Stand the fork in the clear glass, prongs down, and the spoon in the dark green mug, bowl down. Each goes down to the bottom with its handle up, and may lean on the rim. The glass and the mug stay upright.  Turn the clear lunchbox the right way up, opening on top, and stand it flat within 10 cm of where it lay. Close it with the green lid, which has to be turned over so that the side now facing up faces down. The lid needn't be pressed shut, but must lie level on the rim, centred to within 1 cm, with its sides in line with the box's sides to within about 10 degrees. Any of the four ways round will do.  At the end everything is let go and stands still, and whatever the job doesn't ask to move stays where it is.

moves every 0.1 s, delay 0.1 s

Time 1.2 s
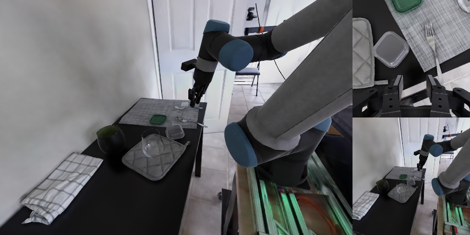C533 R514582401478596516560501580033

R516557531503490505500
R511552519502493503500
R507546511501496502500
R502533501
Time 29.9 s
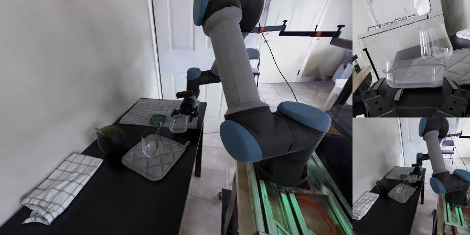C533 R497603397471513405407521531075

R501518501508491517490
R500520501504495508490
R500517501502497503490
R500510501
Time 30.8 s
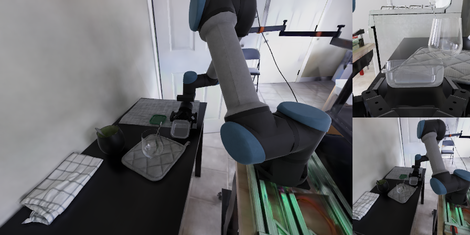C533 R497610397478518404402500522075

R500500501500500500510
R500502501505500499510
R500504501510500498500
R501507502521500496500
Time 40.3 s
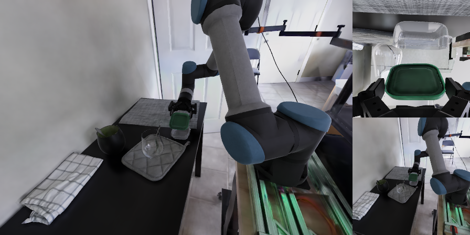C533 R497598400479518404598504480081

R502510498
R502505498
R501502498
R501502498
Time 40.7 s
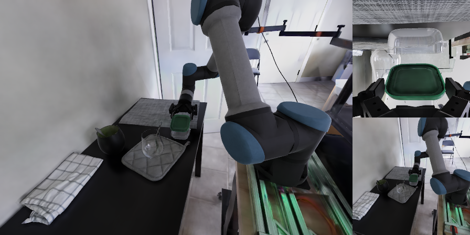C533 R497600399479518404598500479081

R501501499
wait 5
R500505499
R500510499
R500511499500501500490
R500509499
R500505500
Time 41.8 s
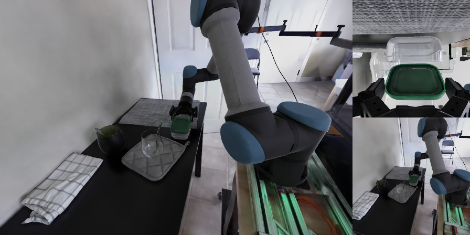C533 R498603399479518404598500479081

R500503500
hold
hold
hold
R499500501501500500514
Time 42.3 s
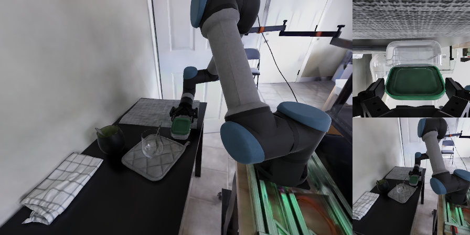C533 R498604399479518404598500478081

hold
R500499503
R501499504
R501499504
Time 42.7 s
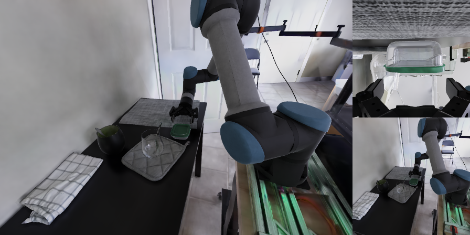C533 R498604399479518404598500478085

R500500502
hold
hold
R499500498504500499460
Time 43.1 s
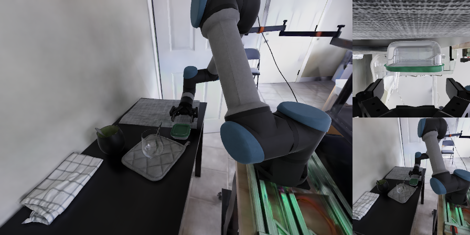C533 R498604400479518404598500478085

R498499494508500498460
R497498485517500497460
R496498479524500495472
R494497470534499493488
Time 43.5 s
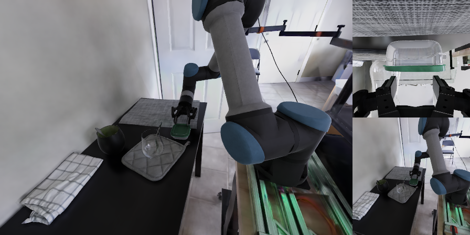C533 R497604397479532407598500478046

R493496466540499491500
R493495464542499491500
R493495466540500492500
R494496470534499493500
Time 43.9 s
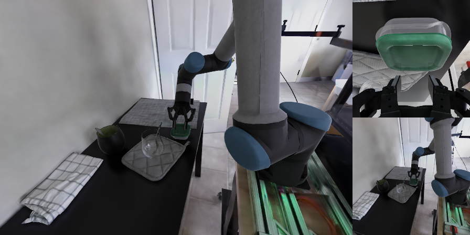C533 R495603385486574434598500479038

R495497473530499494500
R497510484519499496500
R499523491510500498500
R500525498
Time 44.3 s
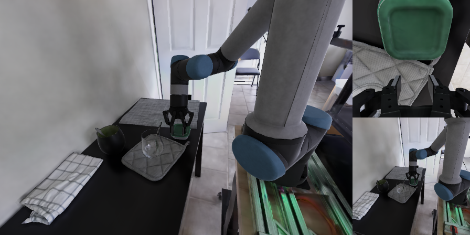C533 R493604377492592462598500480038

R501518498
R502507502
R503502505
R503496508
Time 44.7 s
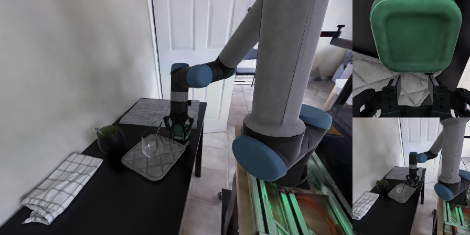C533 R493610378492593463598500480038

R502493509
R502487510
R502483511
R503482514494500501540
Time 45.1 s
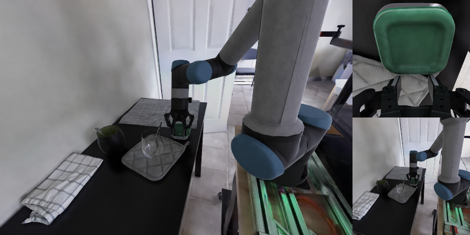C533 R494607381492592462598500480038

R503483516487500503540
R505483530473501506540
R508481542463501508531
R510485552459501509519
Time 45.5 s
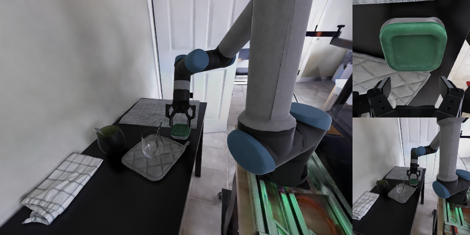C533 R496601388488581443598499480072

R510490552460501509506
R509496546466501508500
R508496541470501507500
R507497531477500506500
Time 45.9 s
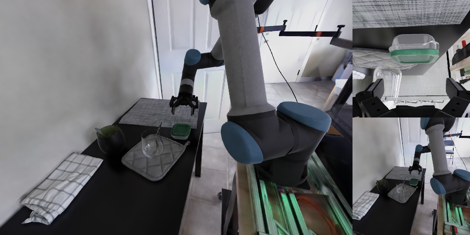C533 R499597406481543412598500479085

R505497527481500505500
R504498518487500503500
R503499514490501502500
R502500506495500501500
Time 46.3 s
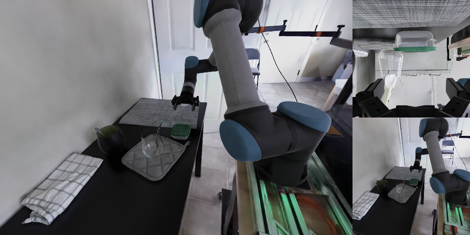C533 R501596415479521405598500478085

R501500503
hold
hold
hold
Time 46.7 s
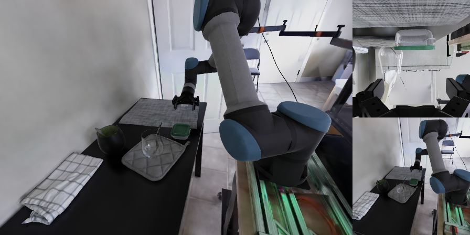C533 R501596416479518404598500478085

hold
hold
hold
hold
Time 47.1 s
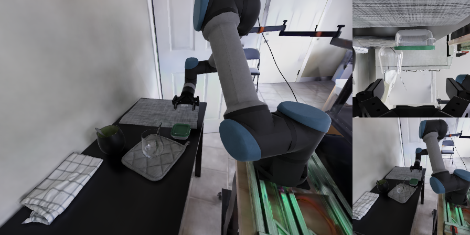C533 R501596416479518404598500478085

hold
hold
hold
hold
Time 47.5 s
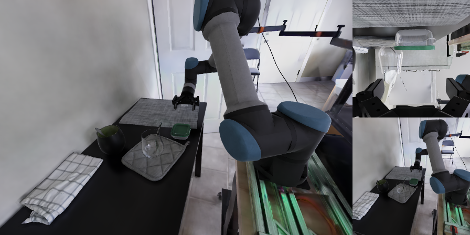C533 R501596417479518404598500478085

hold
hold
hold
hold
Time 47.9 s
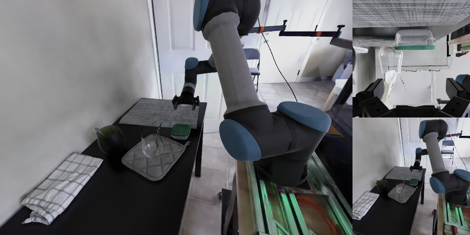C533 R501596417479518404598500478085

done
